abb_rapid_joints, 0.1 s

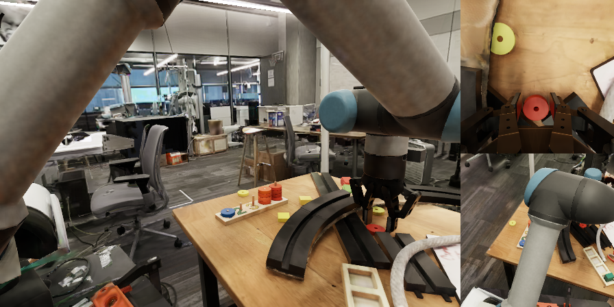R joints -193 -50 84 -124 -90 -10, 708 -26 24, 0 0 -100, -5 -100 0, 38. Camera 162 -228 302, 58 79 -22, 80 -60 -5
MoveAbsJ [-193.0,-50.4,84.4,-124.1,-89.8,-9.9], vmax, fine, tool0;
g_MoveTo 37.6;

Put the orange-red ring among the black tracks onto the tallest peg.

MoveAbsJ [-193.1,-50.6,85.2,-124.7,-89.8,-10.3], vmax, fine, tool0;
